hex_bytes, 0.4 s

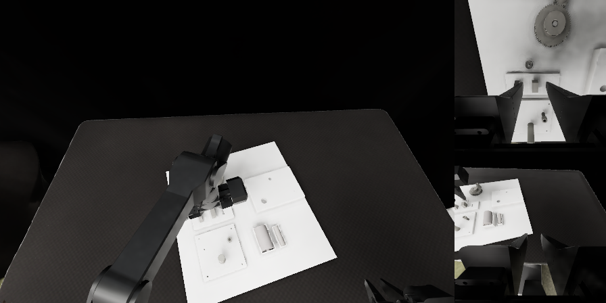R 258 461 1, -4 70 72, 100 0 6, 23. L -64 552 182, -2 100 8, 95 -1 30, 39. Camera 605, -3 84 55, 100 3 0

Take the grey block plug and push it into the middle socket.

800800800800800800BA68497457577A187A82F88F
